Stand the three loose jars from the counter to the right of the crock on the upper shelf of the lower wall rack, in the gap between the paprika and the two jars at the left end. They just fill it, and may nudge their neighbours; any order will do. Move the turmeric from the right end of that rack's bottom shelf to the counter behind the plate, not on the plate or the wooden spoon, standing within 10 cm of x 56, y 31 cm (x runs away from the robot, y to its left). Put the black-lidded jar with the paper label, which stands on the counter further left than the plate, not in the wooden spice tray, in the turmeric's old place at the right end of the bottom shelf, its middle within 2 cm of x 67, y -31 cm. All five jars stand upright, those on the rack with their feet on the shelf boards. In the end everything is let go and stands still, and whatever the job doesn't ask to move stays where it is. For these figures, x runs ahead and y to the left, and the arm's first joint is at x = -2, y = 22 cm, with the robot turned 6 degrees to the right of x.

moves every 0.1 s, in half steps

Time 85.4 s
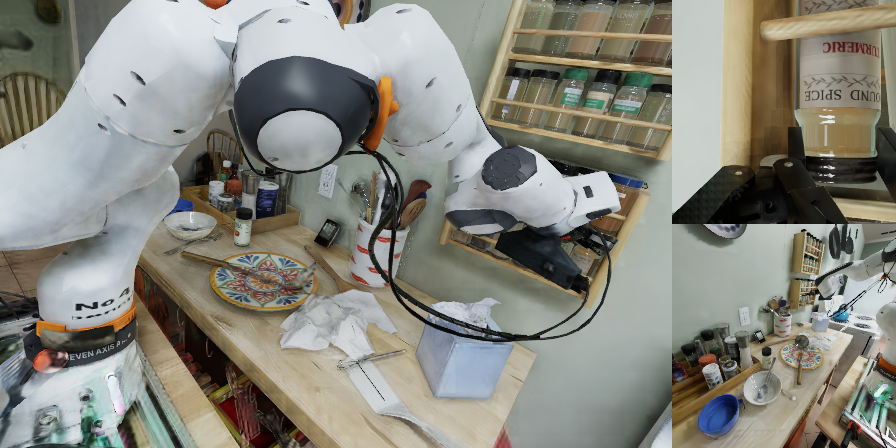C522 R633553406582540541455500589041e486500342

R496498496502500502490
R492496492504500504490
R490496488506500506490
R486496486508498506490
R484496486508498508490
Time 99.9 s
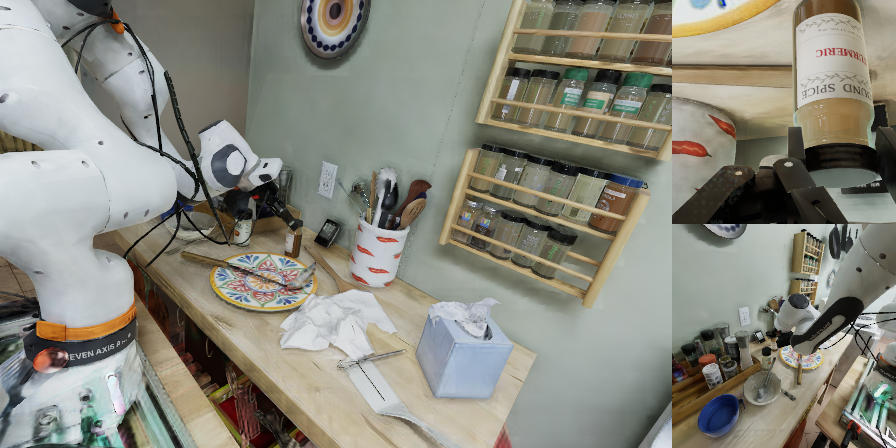C522 R483603487561574528453505588041e381494403

R494504530510506502490
R492504528508506502490
R490502526508506502490
R488502524508506504490
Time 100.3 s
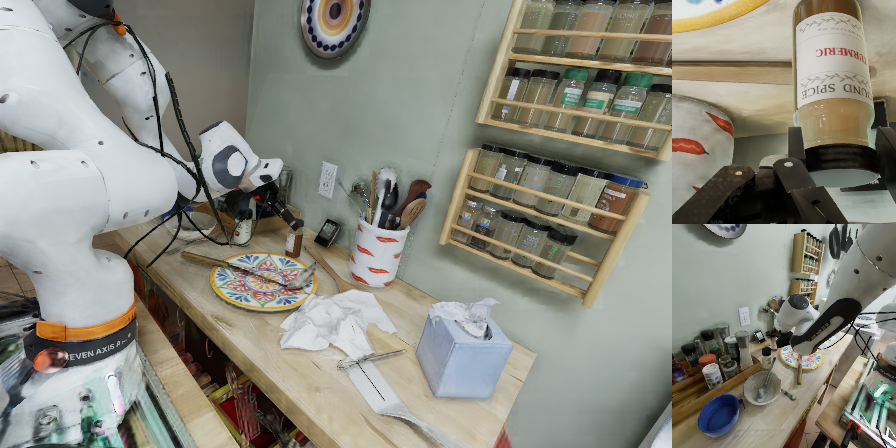C522 R484603487562573529453505588041e382494403

R488502524508508504490
R488502524508508504490
R488502524508508504490
R488502522506506504490
R490502520506506504490
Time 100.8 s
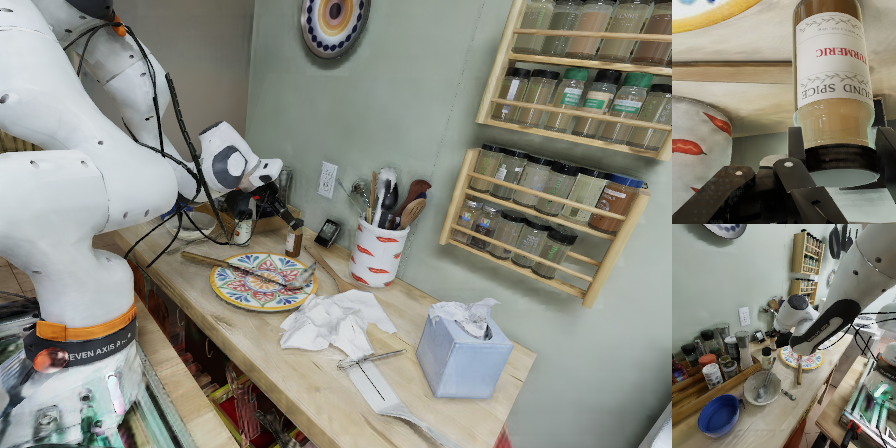C522 R484603488562573529454504589041e381495404

R490502518504504504490
R490502518504504504490
R490502516504504502490
R490502512
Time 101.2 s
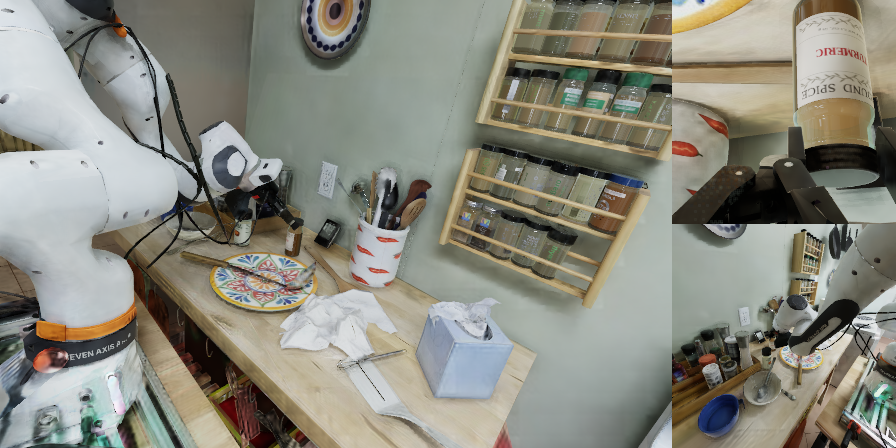C522 R483603490562573530455502589041e381495404

R492502510
R494502506
R496502502
hold
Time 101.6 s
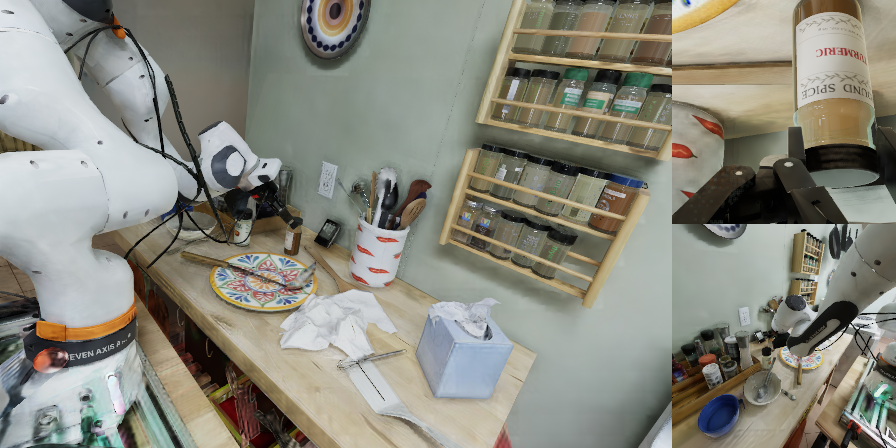C522 R482603491562573530455501590041e381496404

hold
R498502496
R498502496
R498502496
R498502496
R498502496
R498502496
R498502496
R498502496498500502516
R498502496498500502516
R498502496498500502516
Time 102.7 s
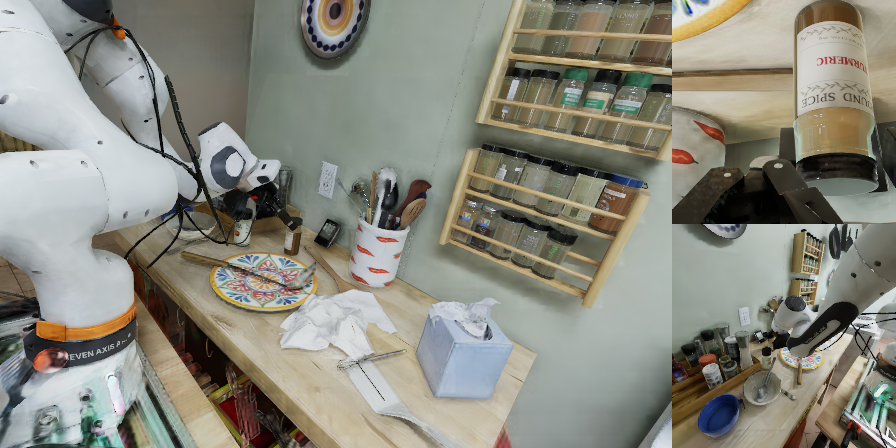C522 R482604490561573529455502590053e381496404

R502494500500500500508
R510486502
R510484502
R510484502
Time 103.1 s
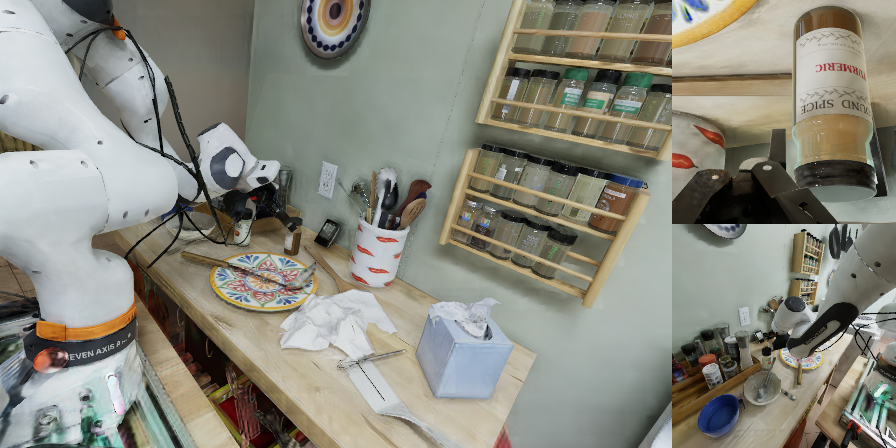C522 R482604490561573529456502590057e381496405

R506488502
R502492500
R498496500
R496498498
